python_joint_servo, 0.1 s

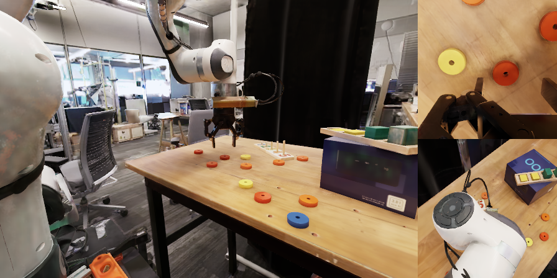R joints 25 19 -5 -115 3 134 -41, 564 206 49, -1 0 -100, -86 52 1, 66. Camera 62 -304 232, 63 75 -21, 76 -65 -3
arm.servo_j([0.430, 0.327, -0.087, -2.013, 0.051, 2.339, -0.715])
arm.gripper.move(0.066)

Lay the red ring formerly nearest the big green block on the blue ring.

arm.servo_j([0.426, 0.336, -0.082, -1.995, 0.038, 2.330, -0.708])
